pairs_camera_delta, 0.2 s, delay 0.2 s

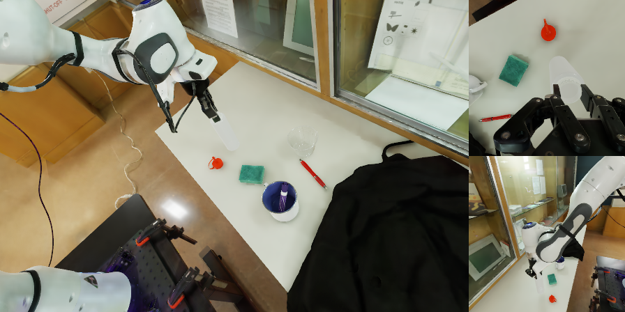R -62 -132 759, 35 55 76, -23 -73 64, 35. Camera 703, -33 -53 -78

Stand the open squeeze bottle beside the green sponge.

position x=+35 y=+18 z=-13 rotation rx=+1.1 ry=-1.5 rz=-0.5 grip=-35
